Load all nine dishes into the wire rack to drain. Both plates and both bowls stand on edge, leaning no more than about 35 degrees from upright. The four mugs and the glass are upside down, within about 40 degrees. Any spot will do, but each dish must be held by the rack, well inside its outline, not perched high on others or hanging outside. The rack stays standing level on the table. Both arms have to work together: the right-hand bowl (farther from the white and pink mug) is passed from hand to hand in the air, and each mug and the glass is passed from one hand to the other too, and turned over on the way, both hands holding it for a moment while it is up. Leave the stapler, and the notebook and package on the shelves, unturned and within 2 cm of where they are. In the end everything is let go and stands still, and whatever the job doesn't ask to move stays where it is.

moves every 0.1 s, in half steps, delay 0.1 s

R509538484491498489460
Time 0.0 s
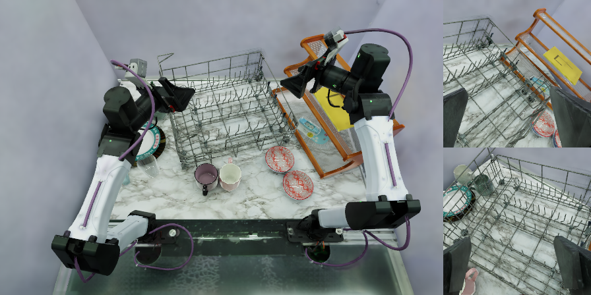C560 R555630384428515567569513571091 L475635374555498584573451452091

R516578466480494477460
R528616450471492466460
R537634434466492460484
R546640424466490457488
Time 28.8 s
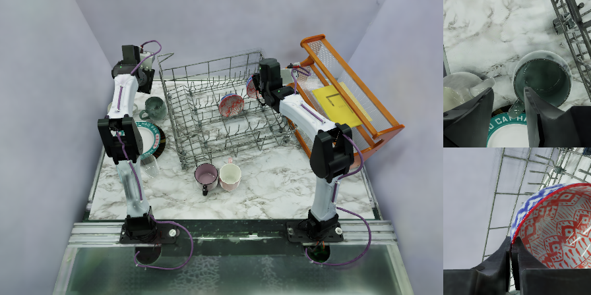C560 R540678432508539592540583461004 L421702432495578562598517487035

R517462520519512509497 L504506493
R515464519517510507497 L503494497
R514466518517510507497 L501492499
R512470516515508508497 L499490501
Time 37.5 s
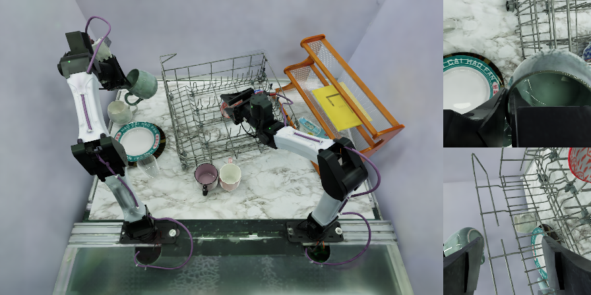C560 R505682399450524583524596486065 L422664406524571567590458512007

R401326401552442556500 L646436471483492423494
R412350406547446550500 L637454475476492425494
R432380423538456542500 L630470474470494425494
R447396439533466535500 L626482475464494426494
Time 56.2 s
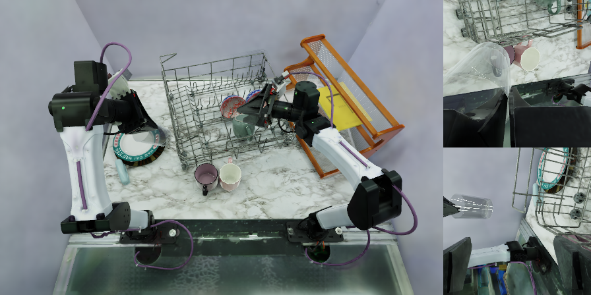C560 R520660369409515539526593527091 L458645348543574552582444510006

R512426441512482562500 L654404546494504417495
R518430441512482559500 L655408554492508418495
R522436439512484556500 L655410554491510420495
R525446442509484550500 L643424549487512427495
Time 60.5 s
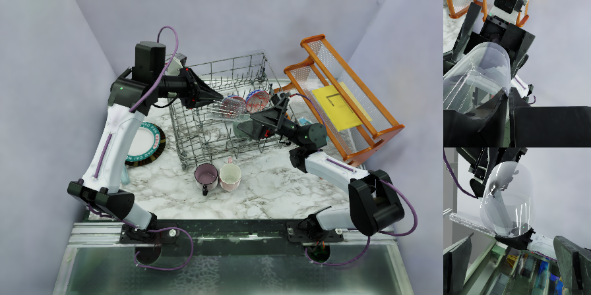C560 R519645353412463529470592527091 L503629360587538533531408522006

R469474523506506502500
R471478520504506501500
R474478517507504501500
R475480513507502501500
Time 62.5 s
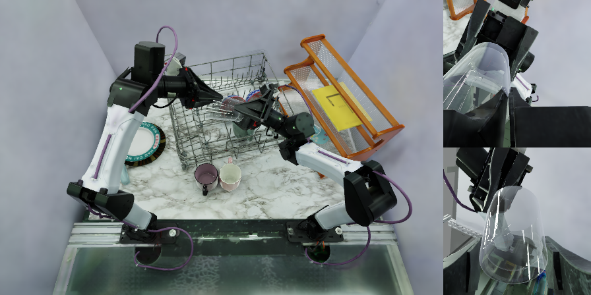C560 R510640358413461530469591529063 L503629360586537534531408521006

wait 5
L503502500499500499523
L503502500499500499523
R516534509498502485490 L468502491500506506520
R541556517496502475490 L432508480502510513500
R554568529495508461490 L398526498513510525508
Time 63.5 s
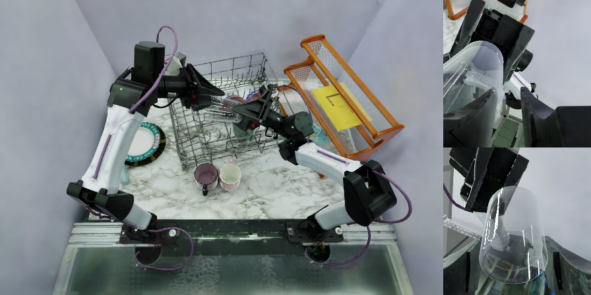C560 R509642358412464530473591530063 L502629360587537533532408521028

R562574542494516449490 L376538519526510534508
R555566535497516446490 L375576542531510549506
R544546520502512446490 L376618558526510564500
R539524516508510449490 L377640567523512571500
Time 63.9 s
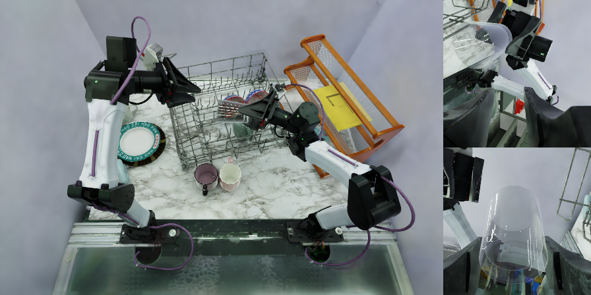C560 R517655367408489538499597526063 L485631365581543539544411507035

R542518519511510448490 L371642570524512575500
R548522518511510446490 L362632568525516578500
R551530521508512443490 L358626567525518581500
R555532522506512439490 L354618568523520582500
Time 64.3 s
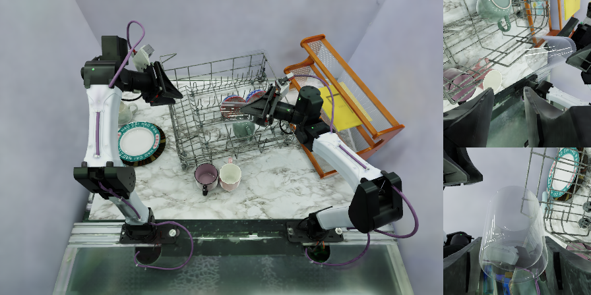C560 R522660371410512543526592528063 L468649377567560543569427495035

R558536528506514436490 L350618570521520582500
R561542533503512433490 L346612572519522584500
R567550536500512431490 L341606573518524583500
R571552534497512428490 L336598579518524583500
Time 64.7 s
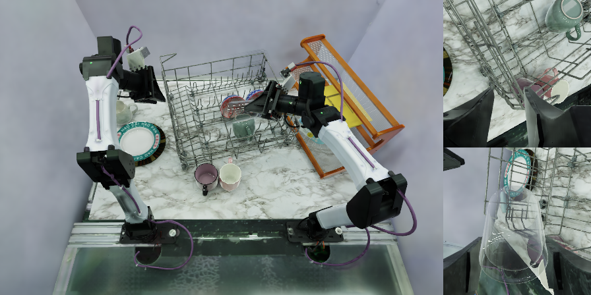C560 R528663376421537548555578530063 L449665388548575546588456481035

R574546531497512428490 L334592582516526584500
R575538527496510429490 L331586585515526586500
R574534522497508431490 L330582587515526586500
R573534517494506431490 L330578587512526586500
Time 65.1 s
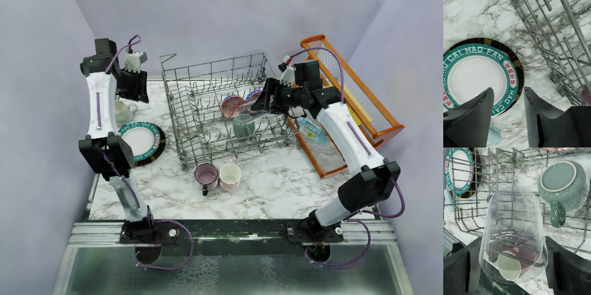C560 R537669382441563551580553526063 L430678400526584548594489468035

R570534511494506431490 L327574587511526584500
R561534506492504434490 L328578585506524583500
R557532502492504437490 L331582582502522579500
R542540489491502444490 L346584572499518571500
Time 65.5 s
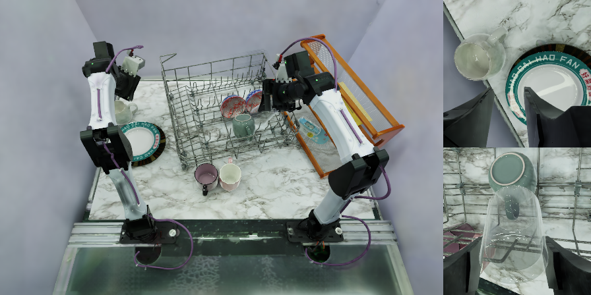C560 R546675385466581548594524526063 L409689414503584554587524457035

R530548478489502453490 L359584559495514563500
R518554476489502467490 L388578539493508547500
R515556484494504479490 L409576521489504533500
R515546492496508489490 L435560504489500522500
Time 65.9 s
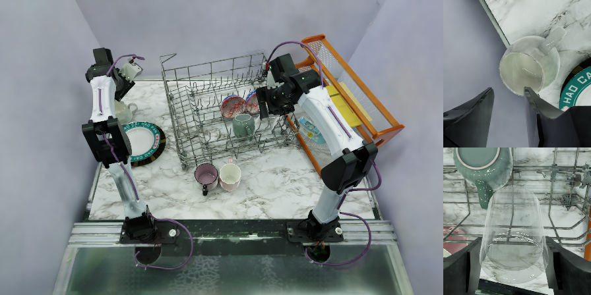C560 R548681382484589543596503529063 L394700424488582556575545451035

R514532496498508496490 L453544493488500516500
R507504507504508501490 L464532487488498511500
R503496508507508504490 L469526483489498509500
R503496505507508504490 L471526482488496508500
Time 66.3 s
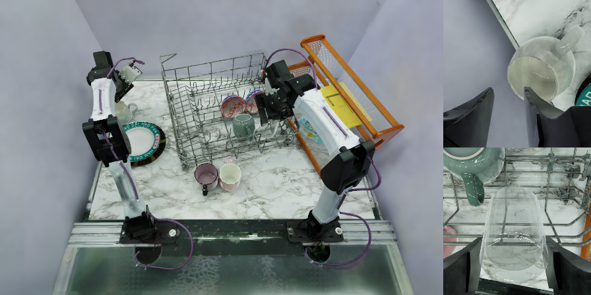C560 R549686381489591539596499529063 L390703426485581556572548450035

R503496505507508504490 L471528482488496508500
R503496503504508504490 L476528482488496505500
R503490500504506504490 L482524484489496504500
R503486500504506504490 L495518488492498501500
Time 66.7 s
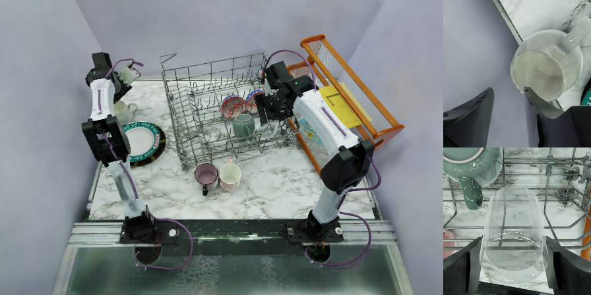C560 R549688382489591540596499528063 L387705425482582554571549450035

R501488499504504504490 L502506491
R503490497 L504500496
R501496499 L505498497
L504496501
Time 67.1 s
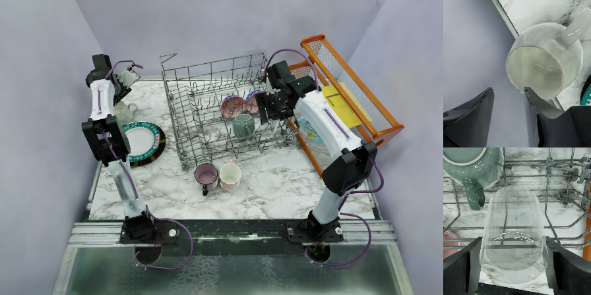C560 R549686381488590543596500526063 L386707424481584551571548449035

R500504500 L504496501
R500504500 L503494503
R500504500 L503494503
R500504500 L503494503
R500504500 L503494503
R500504500 L503494503
R500504500 L503494503
R500504500 L503494503
R500504500 L503494503
R500504500 L503494503
R500504500 L502494504
R500504500 L502494504
R499512501493500496490 L491512516504508501500
R500520503488502495490 L481528531506516502500
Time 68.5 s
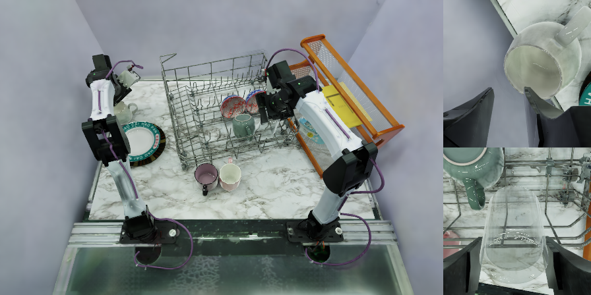C560 R549685381488589543597500526063 L387707423481584551571547448035

R498546506483502493490 L471554539504514501500
R495564512478502494490 L458584538501510501500
R496550510484502497490 L463576526
R498556509484502497490 L469562520
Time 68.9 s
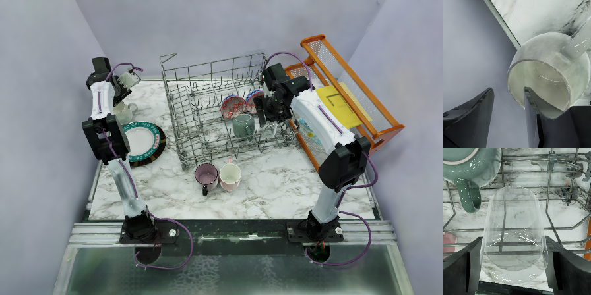C560 R549692382492593536596499526063 L384713427484584553569547445035

R498556506486502498490 L476536518501502501500
R498562506486502498490 L478528518
R496570504483502498490 L480530514
R497568503484502497490 L482526508
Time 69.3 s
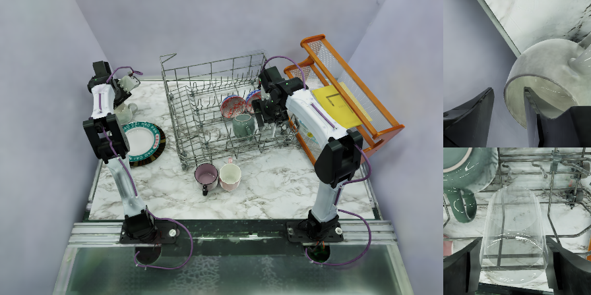C560 R549699383493595531597498526063 L382719429485584553568547444035

R497556503486500498490 L483514507
R499546501489500498490 L485506508
R500536500490500499490 L486504509
R501534499490500499490 L486504509
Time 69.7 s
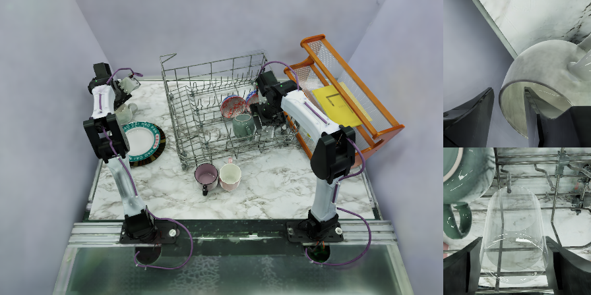C560 R548706384495596527597498526063 L382721429485584552568547444035

R501534496490500499490 L486506506
R501536496489500498490 L492508503
R502540494489500498490 L497508500
R502536494489500498490 L500504500
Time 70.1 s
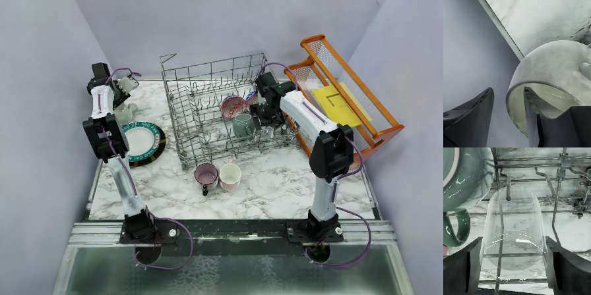C560 R548708384495597525597498526063 L380721430484584553568548444035

R502528494490500499490
R501522493490500499490
R501518493492500501490
R501516493493500499490
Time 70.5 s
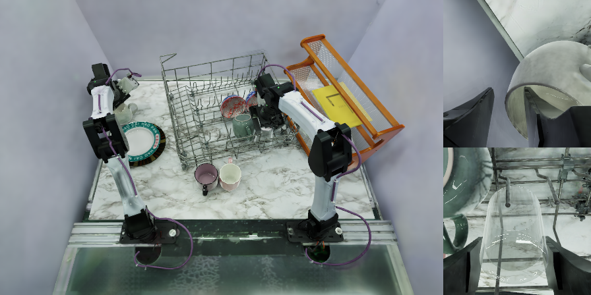C560 R548710384495597524597498526063 L380721430485584553568548444035

R501516493493500499490
R502514494493500499490
R502512494
R502506494
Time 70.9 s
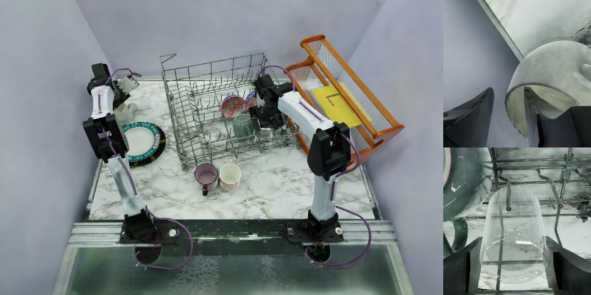C560 R548712384495597522597499526063 L380721430485584553568548444035

R502502494
R502500494
R502502494
R502502494
R502502494
R502502494
R501502496
R501502496
R501502496
R501500496
hold
R501500499500500500515 L503500500500500500465
R500500500500500500515 L503500500500500500465
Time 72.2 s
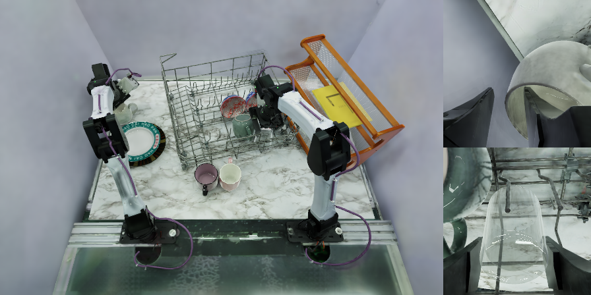C560 R548712384495598522597499525063 L380721430485584553568548444029

R506476481494500498515 L506478490496500499477
R511452467491500495500 L506456478490500499493
R511414464493502496500 L518414489498500493493
R504380474500504500500 L526380501511502491494
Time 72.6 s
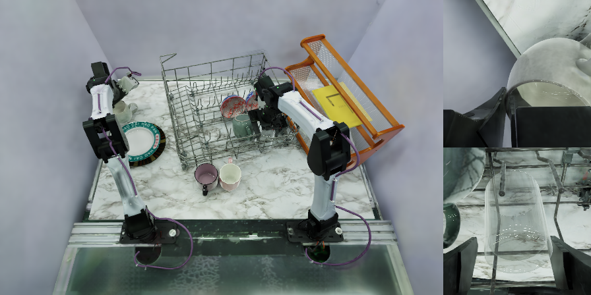C560 R550711379498599515597498526077 L381719429486585552568546443006

R477356496508510518489 L550354501524506482495
R455350506511518533489 L575342491535510472495
R433366500506524548492 L596330467540512464495
R417390491496530558500 L609302455550512462495
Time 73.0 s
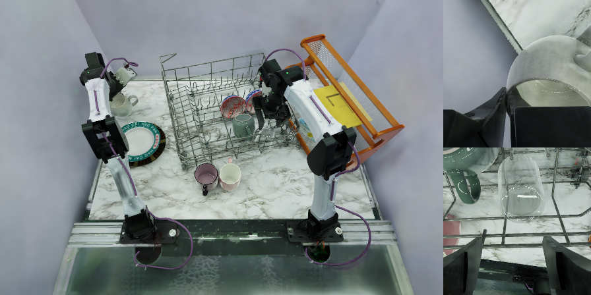C560 R548690380491598520597505522067 L386707428495583556571542443006

R412416473485532562500 L614286456561514461495
R406422467480532565500 L615288460567514461495
R403416465477532568500 L618308457567516458495
R400406462477532571500 L621326455565518456495
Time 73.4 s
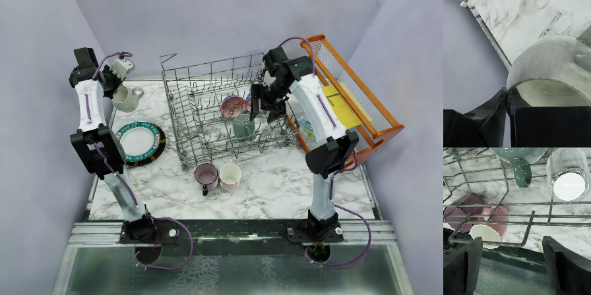C560 R537679377469594517595530506067 L401683417511570570576540448006

R398394458477532571500 L623336449564522455495
R397384454477530571500 L624334444565522456495
R398372449476528572500 L625326440570524458495
R396368445475526574500 L626322436573526457495
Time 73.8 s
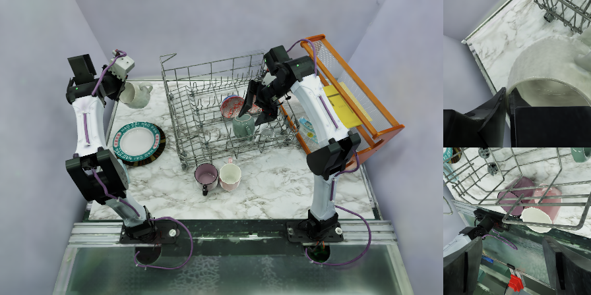C560 R525671372448585509583553484067 L416667406527550582581535452006

R399364448472524574500 L627328429576528460495
R402362451469522571500 L630334423576528460495
R404356452469518571500 L637358415574532464495
R408356450467514570500 L645374409574536464495
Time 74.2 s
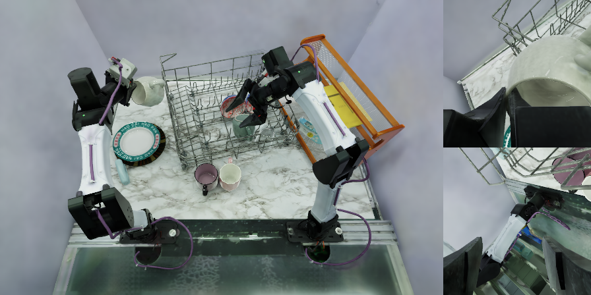C560 R512659364428569504563568462067 L434651394542520589583532454006

R419364450468510563500 L642404406572536465495
R429366450472506558500 L635424405569532465495
R446382458482504548500 L616444411560530465495
R461400460487500539500 L601452416555526468495
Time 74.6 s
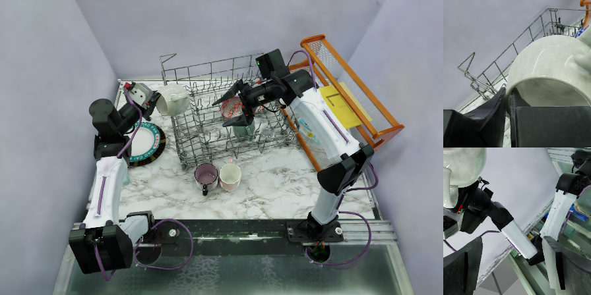C560 R500648358414552499543570444067 L458648380560492580577531445006

R478418470495498530500 L571456435545516470495
R487432478503498524500 L551460449537510474495
R495444482507498519500 L521452470530500478495
R497450482509496516500 L499446486526494483495
